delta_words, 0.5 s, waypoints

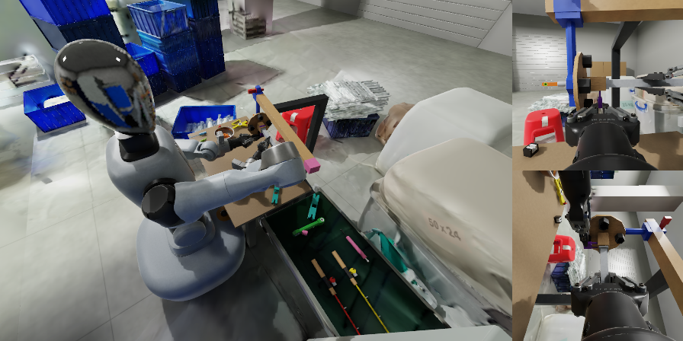R 66 687 799, 41 -1 91, -1 -100 0, 18. L 25 736 885, 93 -1 37, 37 1 -93, 10. Camera 1304, 0 76 65, 100 0 0

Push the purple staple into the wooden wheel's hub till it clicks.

R tipaway 0 close 18 L up 17 tipright 1 close 10
